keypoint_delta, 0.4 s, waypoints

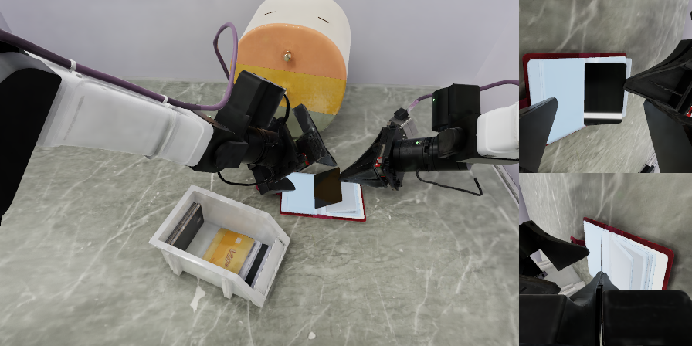R 175 454 403, -72 55 42, 57 82 -8, 0. L 102 443 398, 65 60 47, 68 -73 -2, 91. Camera 501, 2 75 66, 100 -3 0

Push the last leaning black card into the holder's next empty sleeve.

R496504501499499499499499499 L500500500503498499496504500
